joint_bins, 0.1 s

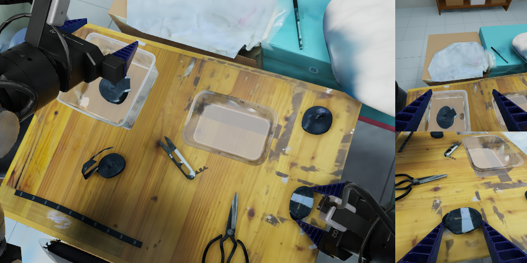R joints -50 -60 99 -71 -4 -40 -54, 299 -164 13, 9 82 -56, 99 -10 1, 63. L joints -7 8 8 -138 15 83 93, 435 223 241, 80 -12 -59, -14 -99 1, 103. Camera 209 -142 857, 18 25 -95, 35 -92 -18

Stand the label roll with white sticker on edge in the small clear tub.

124 120 129 113 129 134 131 58 128 128 128 128 128 128 128 255
